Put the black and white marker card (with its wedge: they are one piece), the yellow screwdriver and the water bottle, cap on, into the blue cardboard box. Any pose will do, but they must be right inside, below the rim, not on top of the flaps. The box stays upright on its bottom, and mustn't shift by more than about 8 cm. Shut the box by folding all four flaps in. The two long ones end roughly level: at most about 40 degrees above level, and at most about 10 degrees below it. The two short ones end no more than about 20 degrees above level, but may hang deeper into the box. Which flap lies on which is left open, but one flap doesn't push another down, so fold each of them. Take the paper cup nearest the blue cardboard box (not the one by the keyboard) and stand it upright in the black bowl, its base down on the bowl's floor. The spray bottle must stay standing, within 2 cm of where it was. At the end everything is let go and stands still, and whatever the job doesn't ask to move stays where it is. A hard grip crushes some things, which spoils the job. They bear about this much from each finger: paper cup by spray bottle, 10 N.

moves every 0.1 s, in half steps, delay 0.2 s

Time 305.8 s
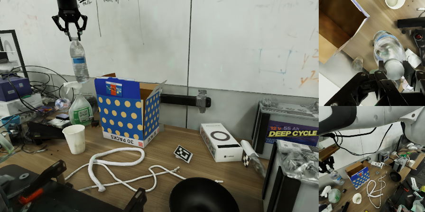C520 R410495454503600502405503468029e440426336

R596448466495474506490
R588470464495476506490
R558484466496480505490
R558492461494480504490
R564496459494480504490
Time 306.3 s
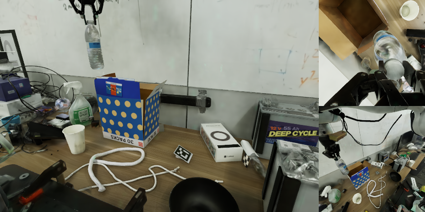C520 R430481453502600502410502456029e445422332

R576498456496478505490
R564496457496482505490
R569498457496482503490
R570500460498482504490
R577502459498480504490
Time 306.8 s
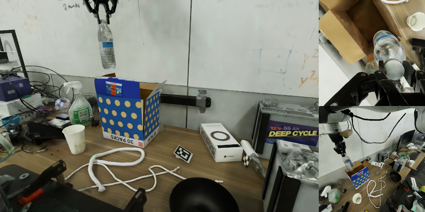C520 R444481450501600500414501449029e450421330

R561500465500484504490
R565502466500484504490
R568504468500482504490
R574506466500480504490
R561506469502482505490
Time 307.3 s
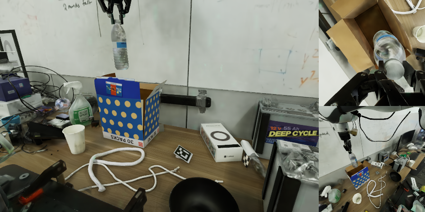C520 R459482447502600499418501443029e454420327

R553504472502484505490
R541504473503484504490
R534502474501486503490
R527502475500486504490
R523500475502488505490
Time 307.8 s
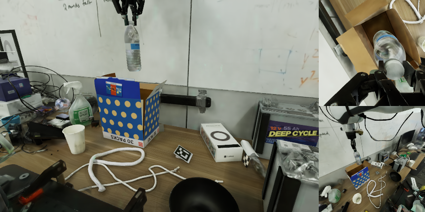C520 R473484445502600499422501438029e457419326

R517500477502490505490
R514500480502490505490
R512500479503490504490
R509500480503490504490
R509500480503490504490
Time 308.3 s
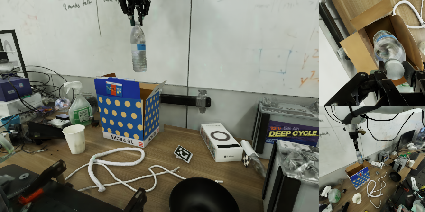C520 R478484444501600499424500436029e459419326

R505498480500492504490
R500496480500492504490
R495496482502492505490
R492496483502492505490
R492496483502494505490
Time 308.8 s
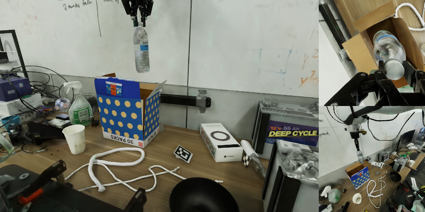C520 R481485444502600499425501434029e459419325

R492496483500494504490
R494496484501494503490
R494496488
R494498493
R497500496
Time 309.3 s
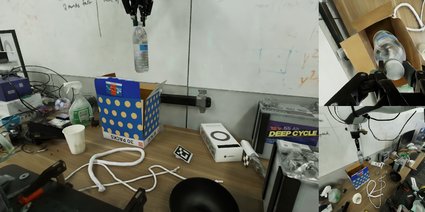C520 R481484442500600499426500433029e459418324

hold
hold
R500502504
R500500504
R500500504
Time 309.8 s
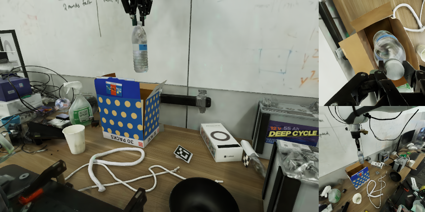C520 R480484441500600500427500432029e459417323

R500500504
R500500504
R501500503
R503500504
R501530507
R501560512
R500560509
R501578507
R502584505
R503592504
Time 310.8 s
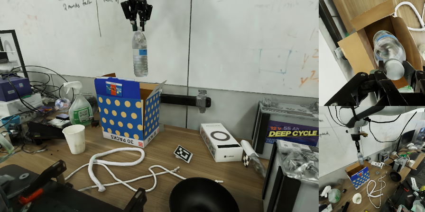C520 R480490443499600500427500432029e459418324

R503598499
R504600497
R504600495
R507600494
R507600494
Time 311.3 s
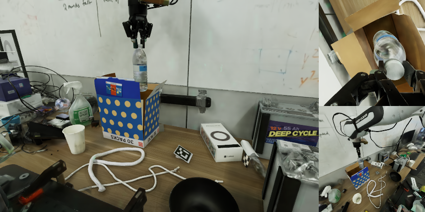C520 R479508444498600500427499431029e461420326

R509598495498502495490
R509600495498504495490
R509600495498504495490
R509600495499504493490
R509600495499504493490
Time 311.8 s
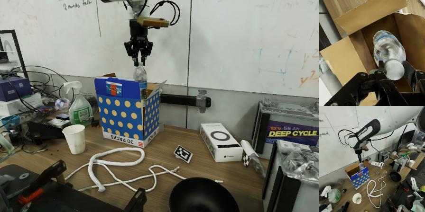C520 R479526444497600500428498431029e463424330

R508600497499504493490
R508598497499502493490
R505598498499502493490
R505592498498502495490
R505582498496504494490
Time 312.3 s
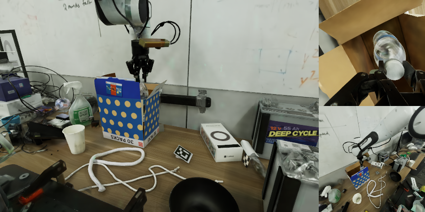C520 R479544443497600501427498431029e465429334

R504566500497504492490
R506554501499502493490
R504544500499502493490
R504536500499502493490
R505532498497502492490
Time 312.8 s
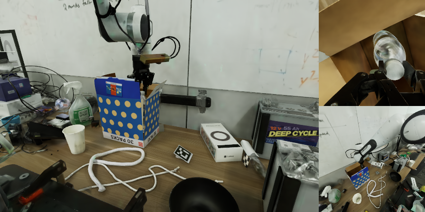C520 R479558443496600500427498431029e467434338

R505528498497502492490
R505526498497502492490
R507526499499502493490
R507526499499504493490
R507522499499504493490
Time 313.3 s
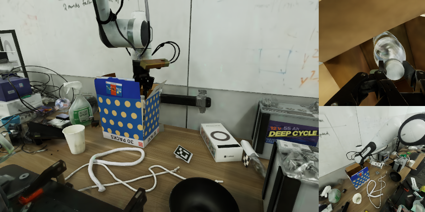C520 R479563442496600500428497431029e467436340

R505518498497502492490
R505512498497502492490
R505508498497502492490
R506506501499502493490
R507506499499502493490
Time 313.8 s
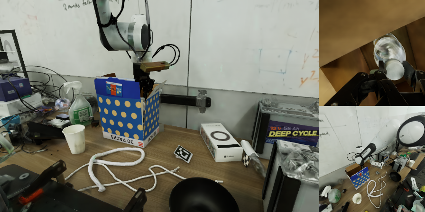C520 R479565442496600500427498431029e468437341

R504506500499502493490
R502504501
hold
hold
hold
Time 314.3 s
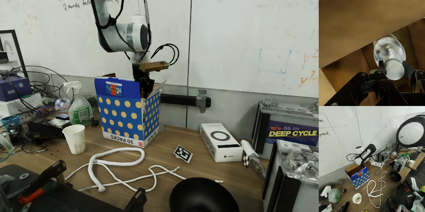C520 R480566442500600500427500432029e466438341

hold
hold
hold
hold
R500500500499500502514
R500500500499500502514
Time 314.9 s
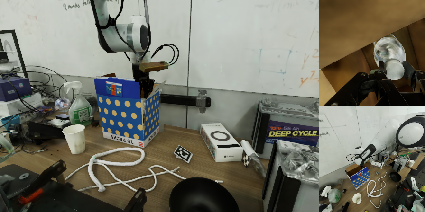C520 R480566442500600500426500432029e466438341

R500500500499500502514
R500500500499500502509
hold
hold
hold
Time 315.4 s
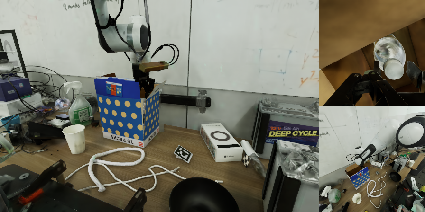C520 R480566442500600500426500432044e466438341

hold
R496500500
R496500500
R496500498
R496466498
R495434496
R465412477500504500500
R431400454500506500500
R410414437500510500500
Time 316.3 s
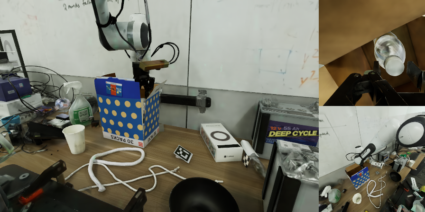C520 R480563443500600499426499432044e466437341

R404432423498512499500
R408448419499514497500
R438466431499512497500
R440470436501514498500
R435472441501516498500
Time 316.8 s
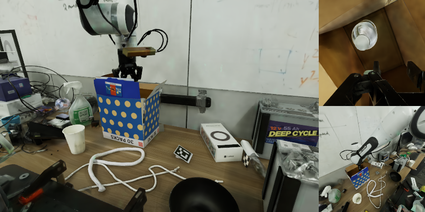C520 R465550438499600499424499435044e460427334

R422472441503518499500
R437476450503514499500
R437450479504516500500
R437424506505518498500
R428400517503522499492
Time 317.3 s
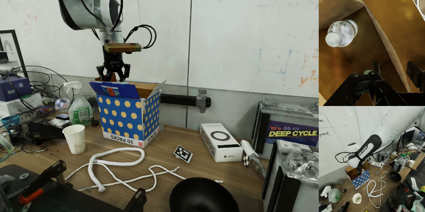C520 R452546431499600498420498440044e455421329

R419386517501524498492
R423414486500524500494
R432448452500522500500
R441480423500520500500
R465496428500516500500
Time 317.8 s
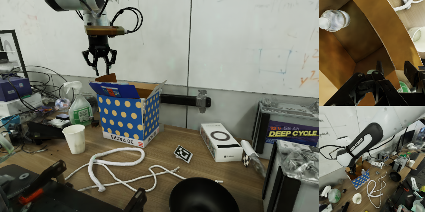C520 R438531435499600500414499449036e450417324

R468514423501514498500
R468526423503516499500
R461538415504516500500
R471528431504514500500
R473534432505514498500
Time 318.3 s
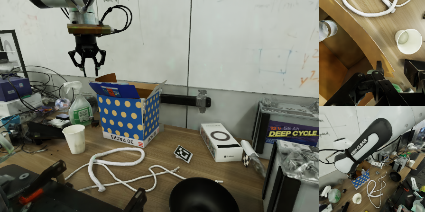C520 R430532425500600497410498456036e447414319

R474540434505514498500
R469552430505516498500
R476540442505512498500
R477542441505512498500
R478544439505514498500
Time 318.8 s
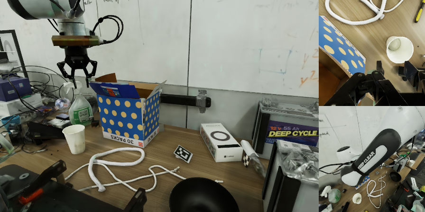C520 R423542415499600497408498462036e445412317

R474552433506514496500
R482540445506510496500
R480544444506510496500
R477548445506512496500
R474558439505514498500
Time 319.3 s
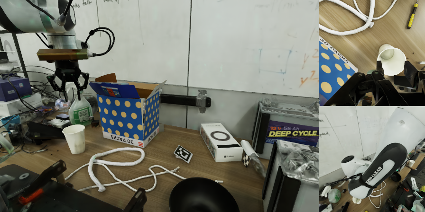C520 R418551405499600497405498468036e443412317

R479546450505512498500
R478552448505512498500
R478554448505512498500
R475564441505514498500
R483550452505510498500
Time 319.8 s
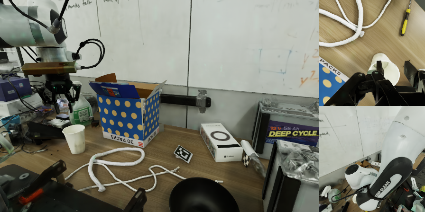C520 R412560397499600498404498474036e442413319

R482552449503510499500
R480554449504512500500
R475562441505514498500
R481548451505512498500
R477552449503510499500
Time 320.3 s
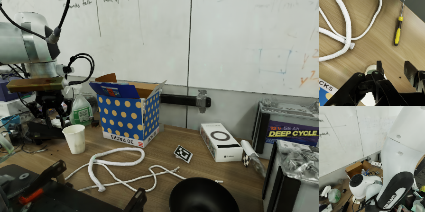C520 R407571388499600498402499479036e439416323

R477554449504512500500
R477558447504512500500
R482548454504510500500
R488548464502508501500
R496544476504506502500
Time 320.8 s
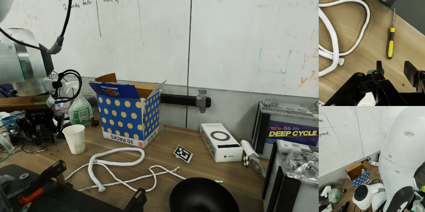C520 R401581380500600499401500485036e433420328

R501540485504506500500
R502536487504506500500
R498532490
R496524494
R497522496
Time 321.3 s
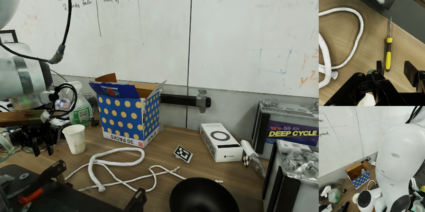C520 R400589376500600498401500488036e428425333

R499518497
R501518498
R501518498
R501512498
R501506498
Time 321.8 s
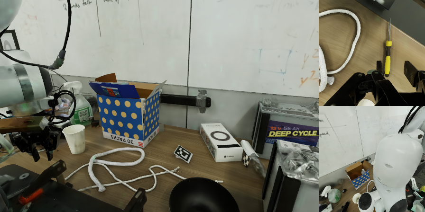C520 R399594375500600498401500488036e425428335

hold
hold
R503498499
R503498495
R500498491
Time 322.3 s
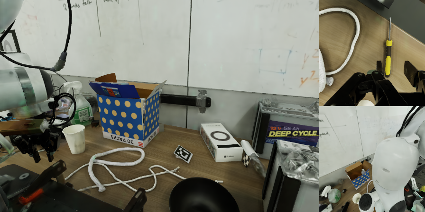C520 R399595375500600500401500489036e424430336

R501500489
R502500487
R502500487
R500500487
R500500487
R502500487
R498528481
R495558478497498501500
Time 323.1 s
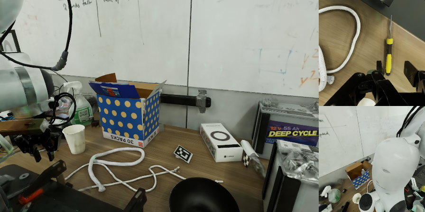C520 R399595376500600501401500489036e423430336

R492562479
R489578481
R483586490
R500500500500500500500
R500500500
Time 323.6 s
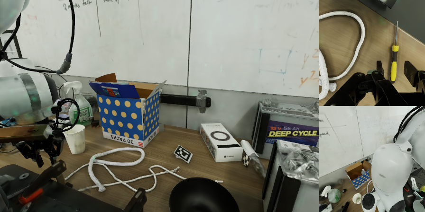C520 R402599374500600501401500489036e422432337

R499484511
R497484516
R493486519
R494488522
R492488523
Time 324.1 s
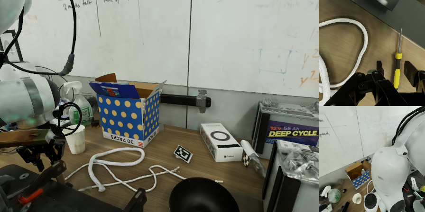C520 R404601371500600500401500488036e421433338

R492488525
R494490526
R498492519
R501498512
R504502506
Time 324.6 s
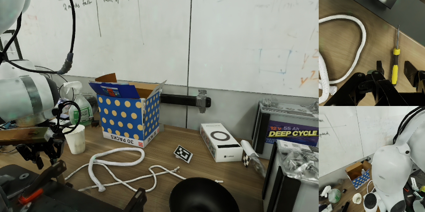C520 R402599373499600501401499489036e422433338

R505504503
R506504501
R506504501
R504504502
hold
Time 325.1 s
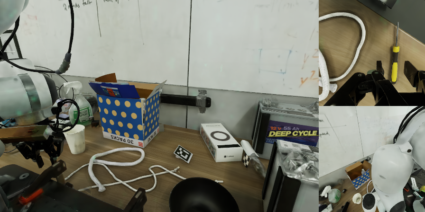C520 R402599373500600501401500489036e422432337

hold
hold
hold
hold
hold
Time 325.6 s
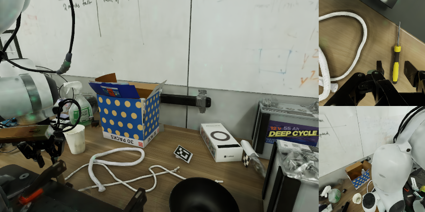C520 R403599374500600501401500488036e422432338

hold
hold
hold
hold
hold
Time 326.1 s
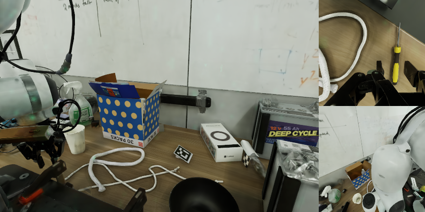C520 R403599373500600500401500488036e422432338

hold
hold
hold
hold
hold
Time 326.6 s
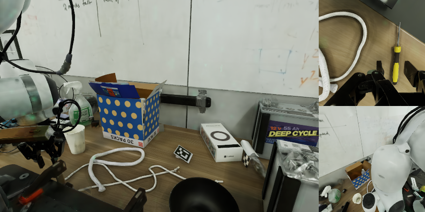C520 R403599374500600500401500488036e422433338

R497484505502500501464
R496470514502500501464
R493452519500500500466
R493438523500500500476
R499408526500500500484
R506384525501500498493
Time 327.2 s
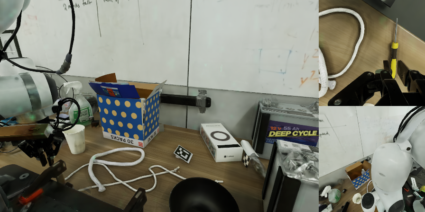C520 R401597375499600501401499488011e424431337

R509358522
R514342513
R519332498493500497500
R526330483489500495500
R533334467485500495500
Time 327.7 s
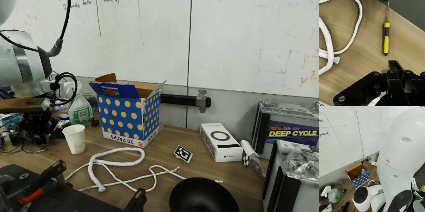C520 R399578383498600501401498490000e432420327

R537338455481500493500
R540344444477502493500
R540346439475502492500
R536346442472504493500
R535348446472504493500
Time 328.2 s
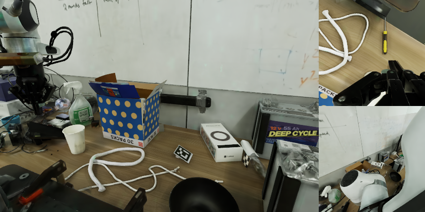C520 R402550379501599488400500491000e437407304

R532350447471504495500
R533352449471506495500
R532354451470506497500
R533354454470506497500
R524396467479506499500
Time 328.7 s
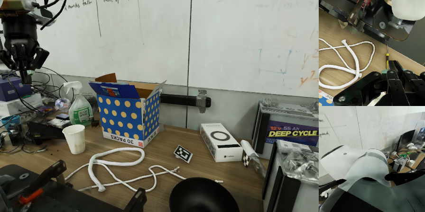C520 R407523369504595469400503494000e438403288

R517438484489504499500
R511474492
R508490493
R510494494
R509494495
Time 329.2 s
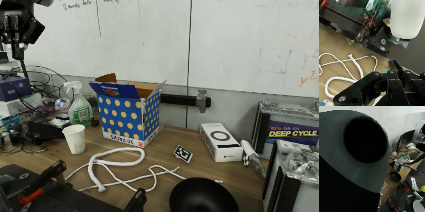C520 R410508365505592460400503495000e438403283

R508494497
R505494498
R503494499
R500496500
hold
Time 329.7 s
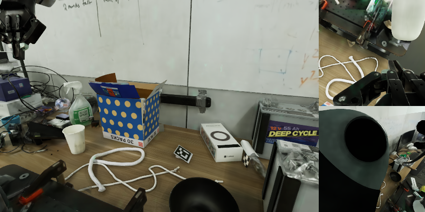C520 R411508364505591459400503496000e439403283

hold
hold
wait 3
R497530505501500503536
R492560512503498504536
R493564514503498504533
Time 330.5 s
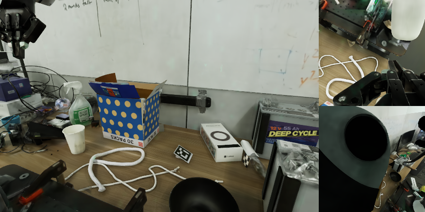C520 R411507364504591459400503496001e439403283

R491586518503498504525
R488596521502498505516
R486608524504498506508
R487586518503498504500
R486588520505498504500
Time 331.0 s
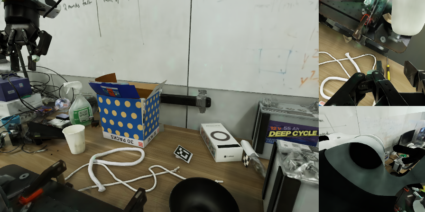C520 R410518366502592460400500495036e439403288

R485590522505496504500
R484600524506496505500
R488582516505496504500
R488586516503496504500
R486592520505496504500
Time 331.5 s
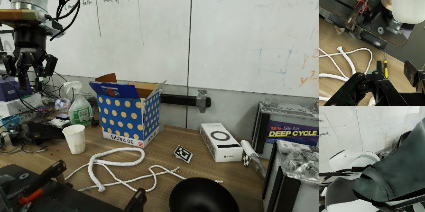C520 R408532370499593462400497495036e439405297

R487602523506496505500
R490584517505496503500
R492588516504494502500
R492592521505494503500
R491602524505494503500
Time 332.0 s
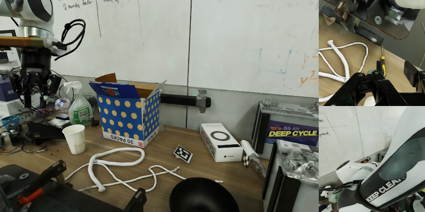C520 R406546373496593464400493494036e439408308

R493584519504494502500
R493588519504494502500
R492592525505494503500
R490602531505494504500
R492584525503494504500
